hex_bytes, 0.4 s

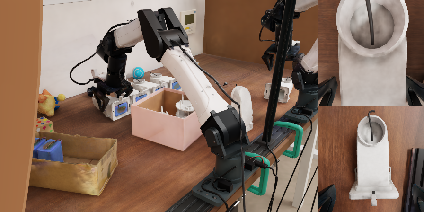R 461 364 1175, 18 96 22, 78 0 -63, 89. L -171 446 1044, -21 97 16, 65 1 76, 82. Camera 480, 0 40 92, 100 1 0

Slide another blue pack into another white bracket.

8008008008008008000998947AD5837F88147E11F2
